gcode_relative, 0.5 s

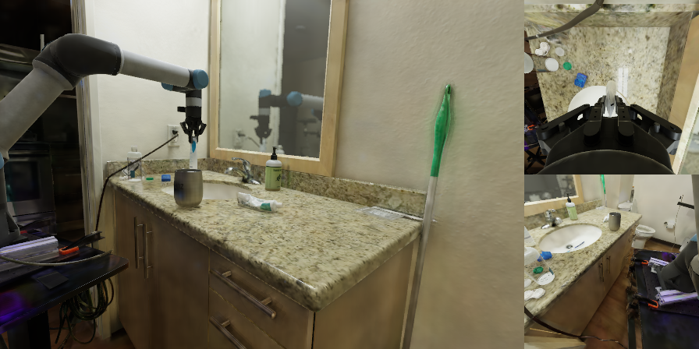R 758 -40 193, 0 1 -100, 92 -39 -1, 18. Camera -273 -846 222, 91 39 -15, 40 -92 4

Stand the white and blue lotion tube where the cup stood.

G91 G1 X-0.4 Y-0.7 Z0.1 A0.0 B0.0 C0.0 S0.2
